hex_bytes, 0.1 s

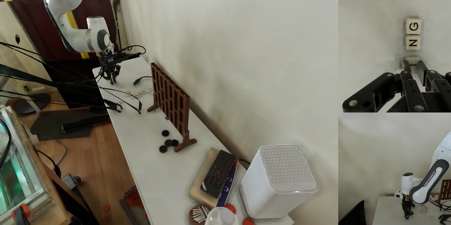R -350 554 854, -2 100 -1, -67 -2 -74, 18. Camera 568, -2 69 72, 100 3 0

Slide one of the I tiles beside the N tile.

80D7F380D800800800FFF
